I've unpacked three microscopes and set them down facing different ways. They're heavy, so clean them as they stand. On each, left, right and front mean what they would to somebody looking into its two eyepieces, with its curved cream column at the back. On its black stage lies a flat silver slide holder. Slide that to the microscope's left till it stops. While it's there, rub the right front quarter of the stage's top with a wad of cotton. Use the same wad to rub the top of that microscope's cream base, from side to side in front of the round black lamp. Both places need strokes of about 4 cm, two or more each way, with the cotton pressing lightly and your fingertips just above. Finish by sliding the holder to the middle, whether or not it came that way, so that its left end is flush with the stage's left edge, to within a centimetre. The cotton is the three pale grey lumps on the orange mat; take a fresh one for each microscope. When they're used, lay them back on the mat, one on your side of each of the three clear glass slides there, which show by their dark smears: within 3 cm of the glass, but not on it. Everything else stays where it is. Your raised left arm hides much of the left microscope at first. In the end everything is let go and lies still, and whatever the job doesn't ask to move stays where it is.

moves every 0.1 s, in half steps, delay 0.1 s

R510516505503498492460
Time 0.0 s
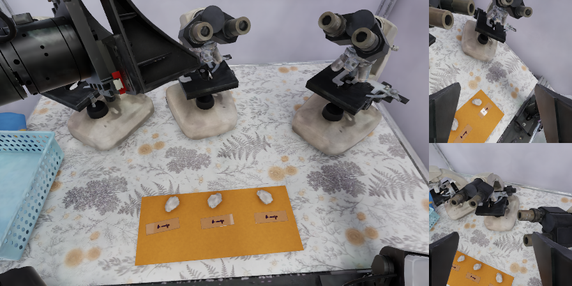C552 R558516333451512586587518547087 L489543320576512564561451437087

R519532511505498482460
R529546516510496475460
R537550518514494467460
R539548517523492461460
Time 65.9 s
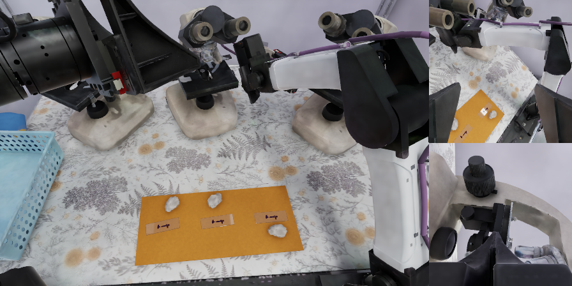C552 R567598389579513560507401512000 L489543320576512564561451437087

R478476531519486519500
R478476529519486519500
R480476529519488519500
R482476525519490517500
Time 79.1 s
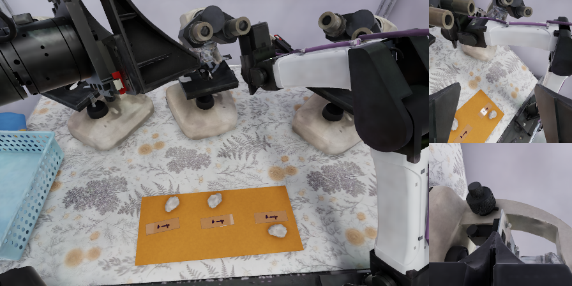C552 R563594394572512568523403493000 L489543320576512564561451437087

R516506477496516494500
R520508473497518492500
R522508469495520490500
R522508467493522490500
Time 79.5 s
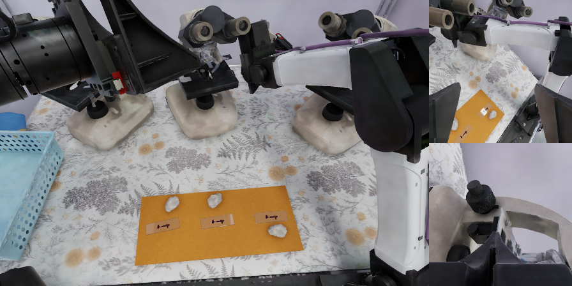C552 R564594393574512567525404490000 L489543320576512564561451437087

R524508467493522488500
R524510467491522487500
R524514469491520485500
R524516469489518485500
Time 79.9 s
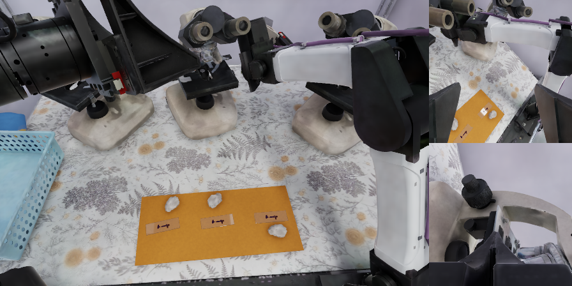C552 R565593391577511562525404487000 L489543320576512564561451437087

R522518475489516487500
R513516483491512491500
R509518489492508494500
R507518488492504494500
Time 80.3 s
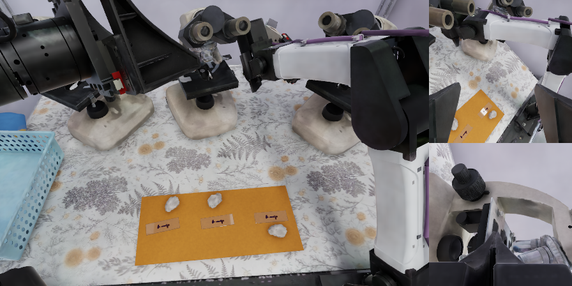C552 R567592389582509557521403486000 L489543320576512564561451437087

R507518490490504493500
R507518490490504493500
R505518492490502493500
R502516496492500495500
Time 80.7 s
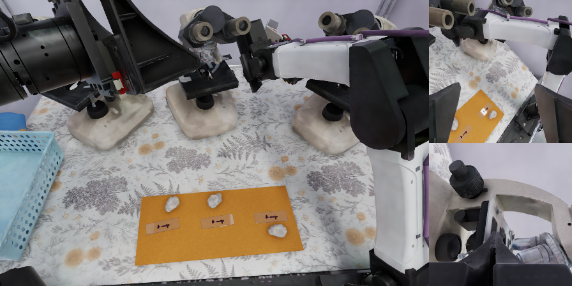C552 R568592388583508555518403487000 L489543320576512564561451437087

R500516500
R500516500
R500516500
R500516502
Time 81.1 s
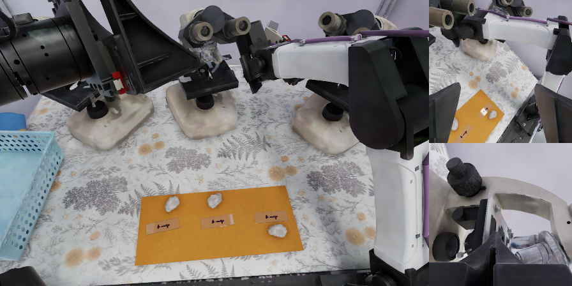C552 R568592387583508555518402487000 L489543320576512564561451437087

R500514500
R500514500
R500514502
R500514502
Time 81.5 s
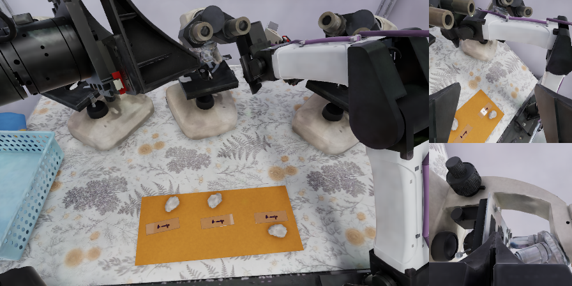C552 R568592387583507555516402488000 L489543320576512564561451437087

R498514502
R498514502
R498506502498498502500
R498496502500496500500
R498490502500496498500
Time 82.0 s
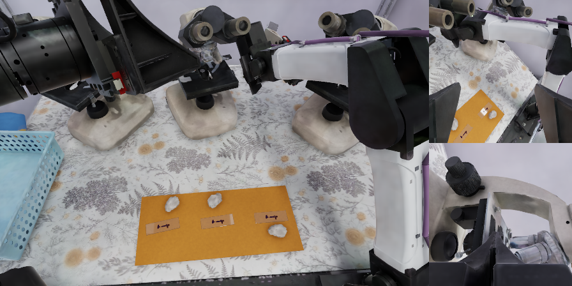C552 R568592387584507555516402488000 L489543320576512564561451437087

R498486504502496496500
R494486508502494498500
R489486511500490500500
R485488519496486498500
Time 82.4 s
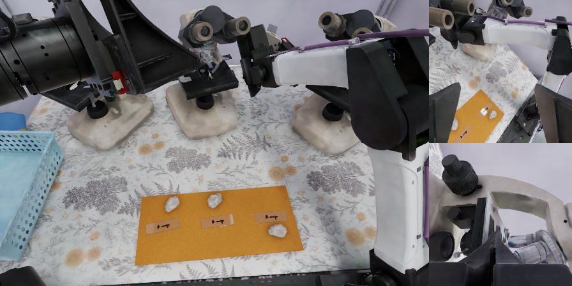C552 R568592387584504554512401489000 L489543320576512564561451437087

R478488527492480497500
R472490532488476497500
R468492538486472497500
R470490536492474501500
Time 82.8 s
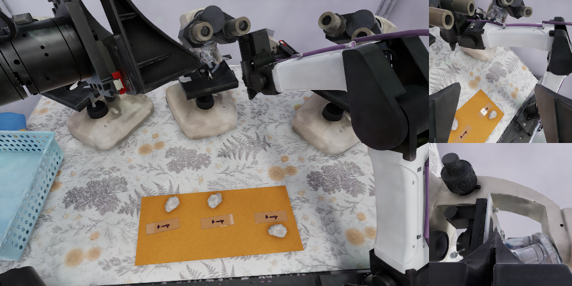C552 R567592388582504557506400498000 L489543320576512564561451437087

R468494534492476501500
R468498532490478501500
R472504526492482505500
R475508522493486510500
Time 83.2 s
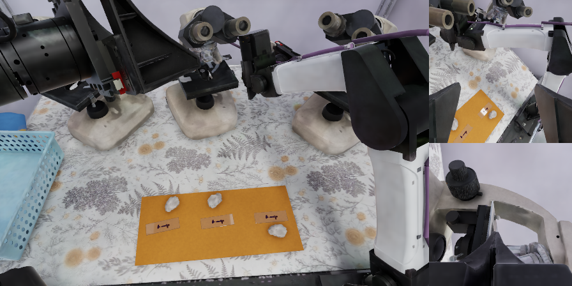C552 R567593390579506561504400505000 L489543320576512564561451437087

R477508521495486510500
R477512519499490512500
R479516515501492512500
R479516515501492512500
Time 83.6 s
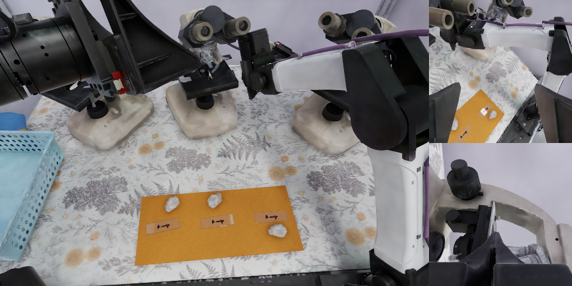C552 R566593390579508561504400508000 L489543320576512564561451437087

R479516515501490512500
R479514515501490510500
R479514515501490510500
R479514515501490510500
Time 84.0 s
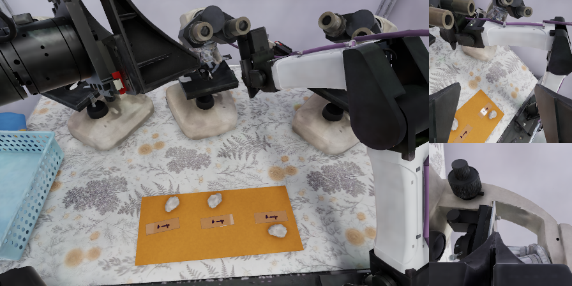C552 R566593390579508560505400508000 L489543320576512564561451437087

R479514515501490510500
R479514515501490510500
R479514515501490510500
R479514515501490510500
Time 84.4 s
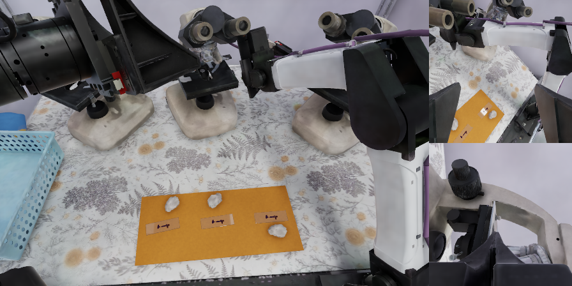C552 R566593390579509560505400508000 L489543320576512564561451437087

R479514517501490510500
R479514517501490510500
R479514515501490510500
R479514515501490510500
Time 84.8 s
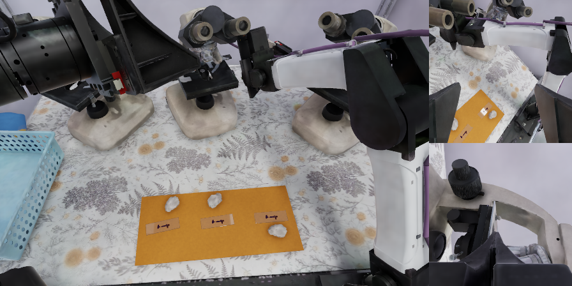C552 R566593390579509560505400508000 L489543320576512564561451437087

R485516511501494510500
R492518505499496510500
R494520502499498512500
R498522500499500512500
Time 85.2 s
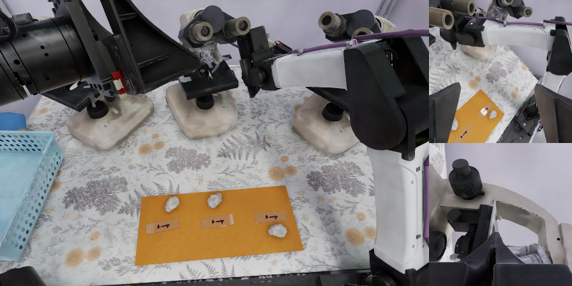C552 R566593390579509560506400507000 L489543320576512564561451437087

R498522498497500510500
R500522496497500508500
R502522494498502506500
R504522494498502506500
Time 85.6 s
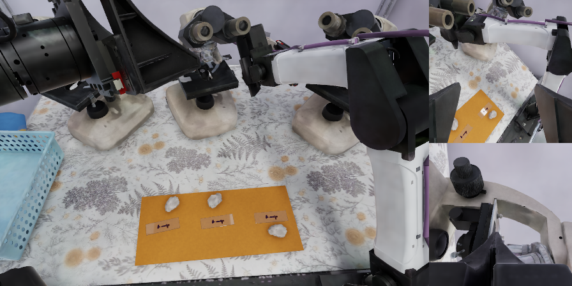C552 R567593389580511559508401507000 L489543320576512564561451437087

R506522492498504506500
R506522492498504506500
R506522492498504506500
R506522492498504504500
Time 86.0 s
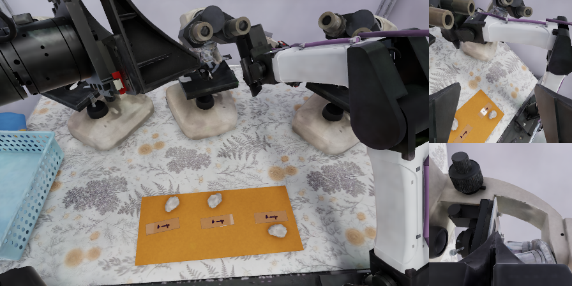C552 R568593388581511557509401506000 L489543320576512564561451437087

R506522494498502504500
R506522494496502504500
R506522494496502504500
R506522494494502504500
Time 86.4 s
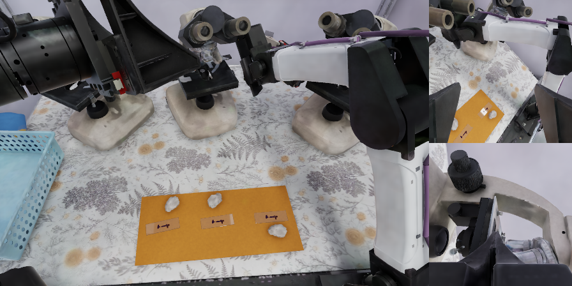C552 R568593388582511557510401504000 L489543320576512564561451437087

R506522494494502502500
R506522494492502501500
R506522494492500501500
R506522494490500501500
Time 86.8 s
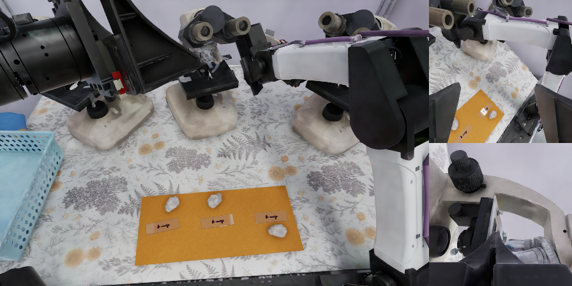C552 R568593388582511556512401503000 L489543320576512564561451437087

R506522494490500499500
R506522494490500499500
R506522494490500499500
R506522494490500499500
R506522494490500499500
R506522494490500499500
R506522494490500499500
R506522494490500499500
R506522494490500499500
R504510496492500497500
R502500498494500494500
R502490498499500492500
R502482498501500488500
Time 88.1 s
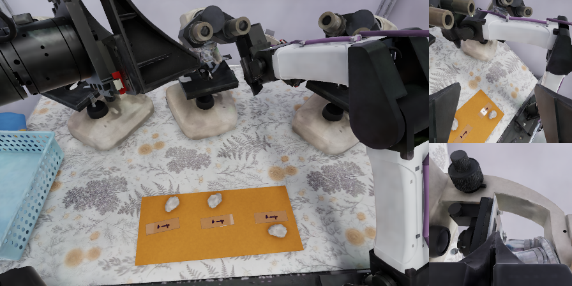C552 R568593388582510556510401504000 L489543320576512564561451437087

R500478498507502490500
R500474500508502495500
R502474500508502497500
R502474500508502499500
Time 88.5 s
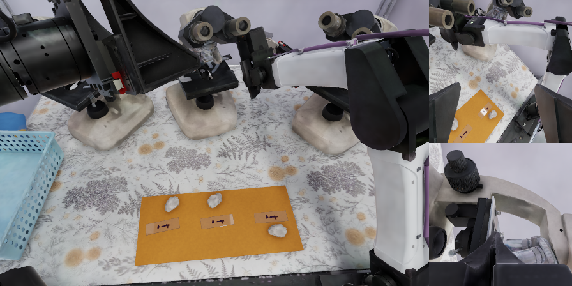C552 R568593388582507557506400504000 L489543320576512564561451437087

R502476498508502501500
R502476498508502503500
R502476498508502503500
R502476498508502503500
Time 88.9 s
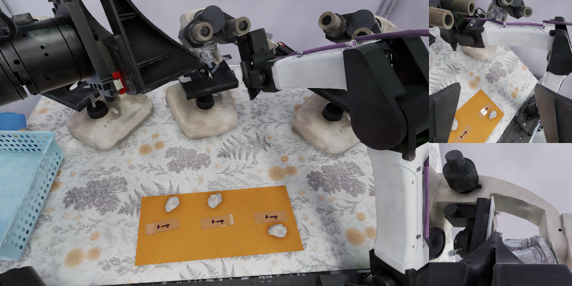C552 R568593388582506557505400503000 L489543320576512564561451437087

R502476498508502503500
R502476498508500503500
R500476498508500503500
R500478498506502502500
R500478500
R500478500
R500480500
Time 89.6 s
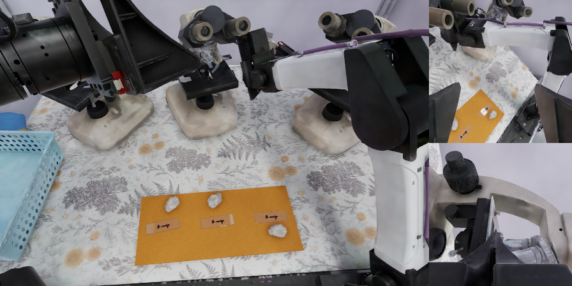C552 R568593388582506557506400502000 L489543320576512564561451437087

R500480500
R500482500
R498484500
R498490498
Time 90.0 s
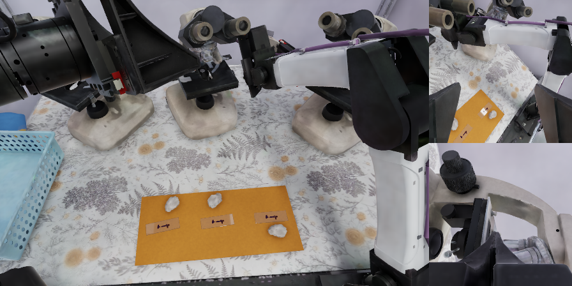C552 R568591388582506556506400502000 L489543320576512564561451437087

R498496498
hold
hold
hold
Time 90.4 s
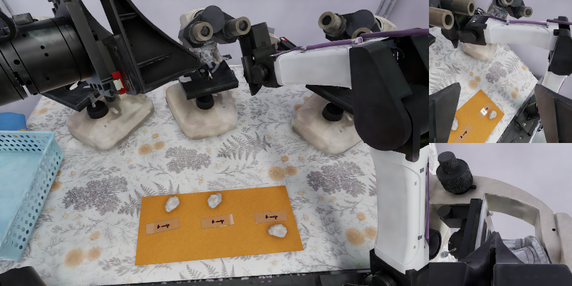C552 R568590388583506556506400501000 L489543320576512564561451437087

hold
hold
hold
R495500510508496506500
R493496520513492511500
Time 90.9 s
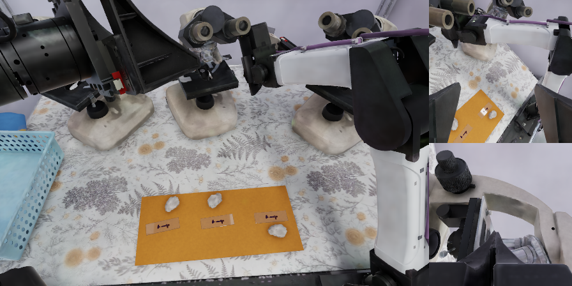C552 R568590388583505556506400501000 L489543320576512564561451437087

R490496529519490517500
R488498537521486521500
R487504543521484523500
R485506547524482528500
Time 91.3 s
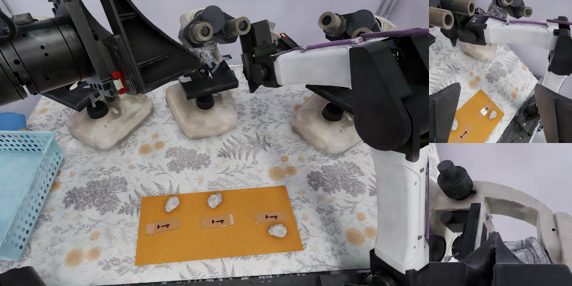C552 R567589390581505558512401492000 L489543320576512564561451437087

R485514549528482532500
R485522549528482534500
R483530547528482536500
R481536547530480538500
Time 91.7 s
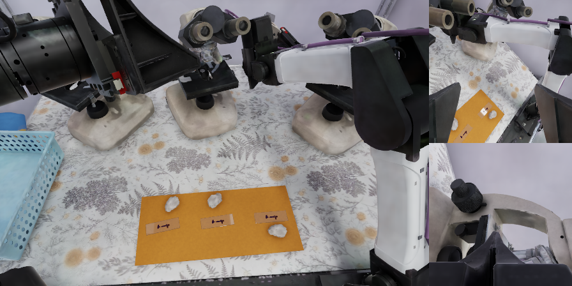C552 R566590394577508563525405481000 L489543320576512564561451437087

R475542543529480542500
R471546540529480544500
R470550534527480546500
R466552530525480550500
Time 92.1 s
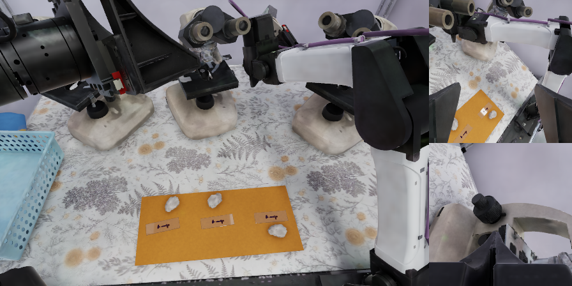C552 R564593397573510568540413471000 L489543320576512564561451437087

R464552524525478552500
R461552518523478554500
R459546511521478553500
R457538511521480555500
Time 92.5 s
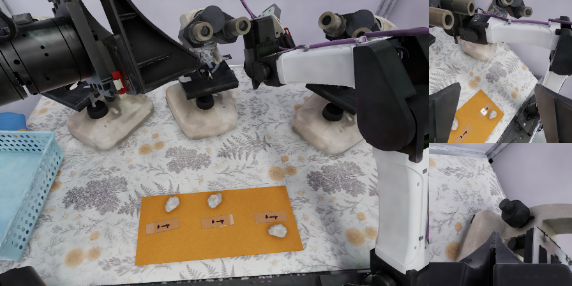C552 R560599400564516575562431462000 L489543320576512564561451437087

R453532509520480557500
R451532507518480557500
R450532505514480557500
R450530503512480557500
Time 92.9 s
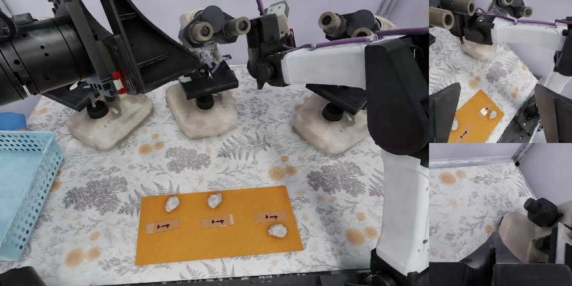C552 R555600401555521581579454459000 L489543320576512564561451437087

R448526503512480557500
R446524501510480557500
R446522503510480557500
R446518505508480559500
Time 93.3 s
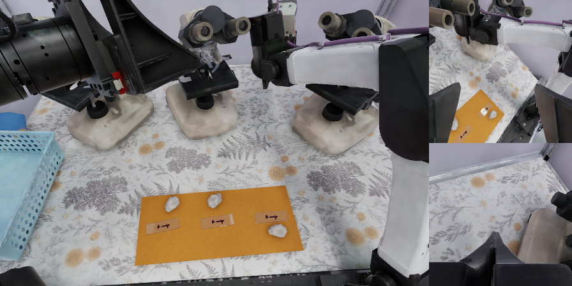C552 R549601402544526586589480460000 L489543320576512564561451437087

R446518505508480559500
R446514505508482559500
R446512505508482559500
R443508506508482559500
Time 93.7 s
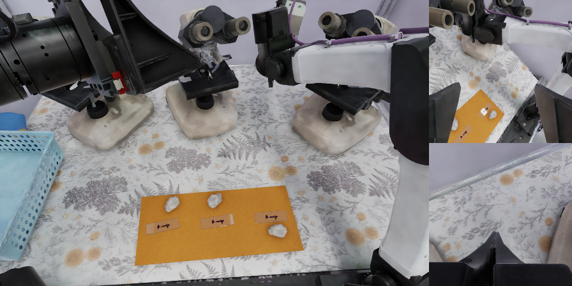C552 R543601403534530589593502464000 L489543320576512564561451437087

R443504506508482561500
R443498508510482561500
R443494508510482561500
R441490508510482561500
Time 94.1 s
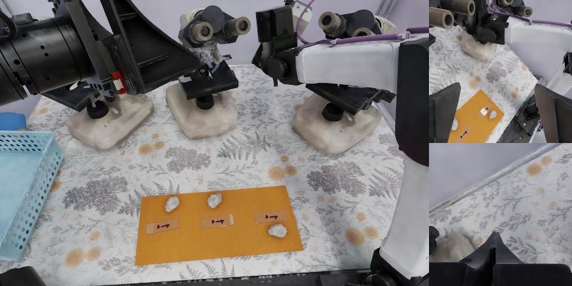C552 R536600404520533592590531469000 L489543320576512564561451437087

R439486508510482563500
R439484506508482563500
R440480504508480563500
R440478502506480563500
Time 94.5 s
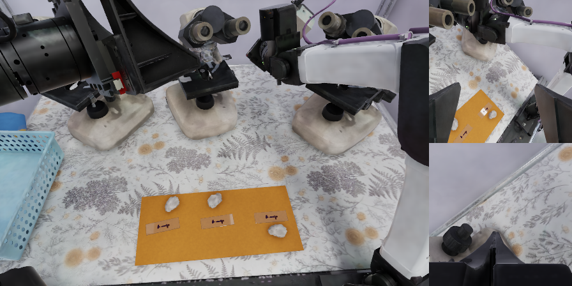C552 R529598405508533594579556474000 L489543320576512564561451437087

R438476498504480562500
R438476494500478562500
R450482493499482546500
R454486491497482542500
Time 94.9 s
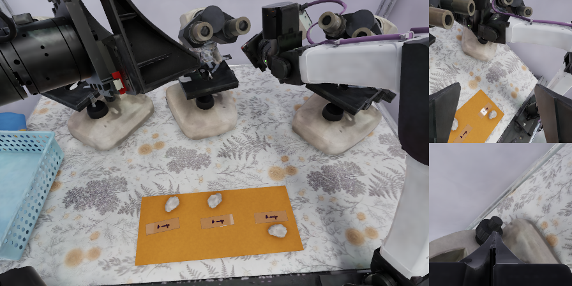C552 R521596406495533594563575477000 L489543320576512564561451437087

R456488491497482540500
R457486489498482538500
R464488492498484530500
R468492492498484526500
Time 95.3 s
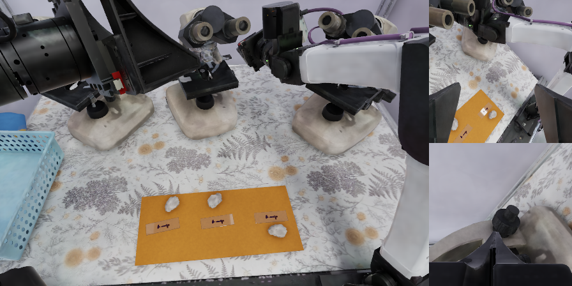C552 R517594405487534593551583477000 L489543320576512564561451437087

R470494492498484524500
R469494490498484524500
R469496490496482524500
R469496490496482524500
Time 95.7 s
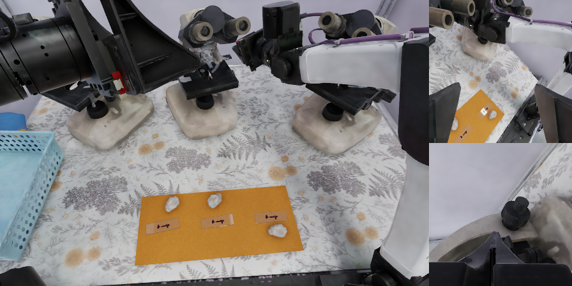C552 R514593404481534592543587477000 L489543320576512564561451437087

R474500492497484520500
R480500495499486514500
R486502497501490508500
R488504497502490506500
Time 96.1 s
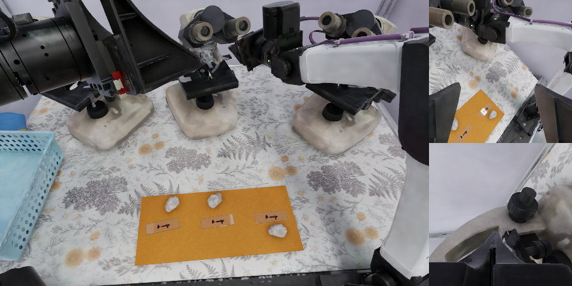C552 R512593403477534591538589476000 L489543320576512564561451437087

R490504497502490504500
R490504497502490504500
R492506497502492502500
R496510498
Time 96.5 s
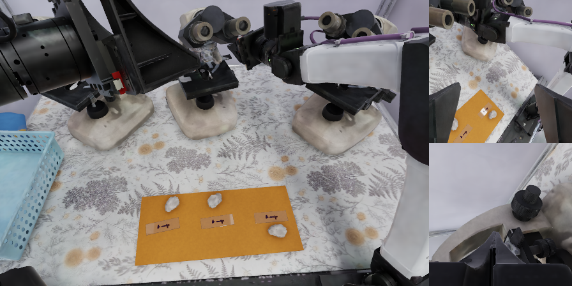C552 R511592403474533591537590478000 L489543320576512564561451437087

R496514498
R498516498
R500512500
R502512500
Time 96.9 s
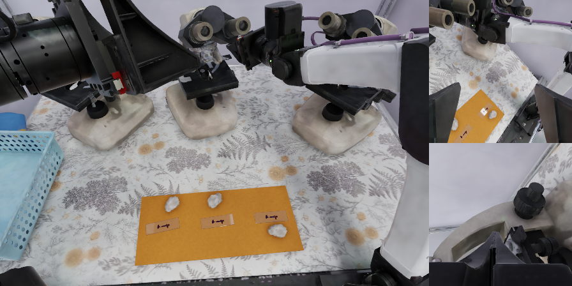C552 R510592403472532591536591479000 L489543320576512564561451437087

R502512502
R502510502
R502508502
R502508502
R504520504494502496500
R506530504490502495500
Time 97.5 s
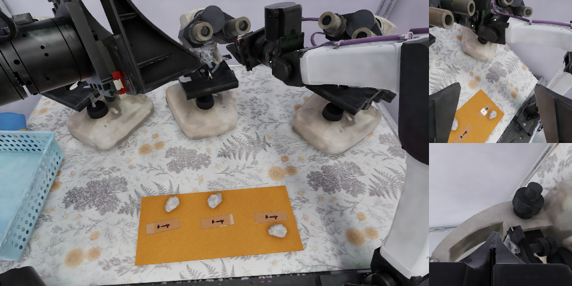C552 R510593403472532590536591479000 L489543320576512564561451437087

R506536504486502493500
R506536502484502493500
R504530502485502491500
R500526502485500491500
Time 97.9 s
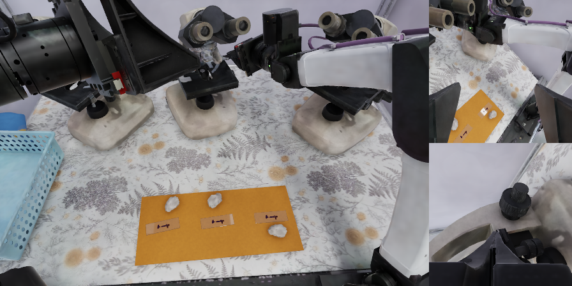C552 R511597403473537589538589475000 L489543320576512564561451437087

R502526502485500491500
R502526498486500493500
R491524489486492495500
R479526485486482497500
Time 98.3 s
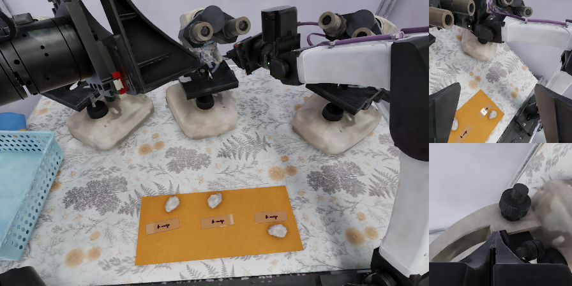C552 R511597404473538588538588474000 L489543320576512564561451437087

R467524478486472499500
R458526473486464499500
R450526469484456501500
R440526462484450501500
